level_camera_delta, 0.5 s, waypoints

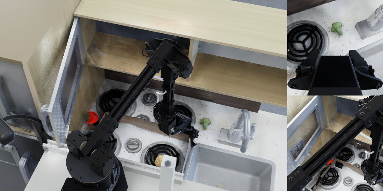R 131 1007 679, 43 77 47, 76 -4 -64, 48. Camera 1084, 0 78 62, 100 0 0

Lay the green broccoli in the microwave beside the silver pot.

R564506564497502502500
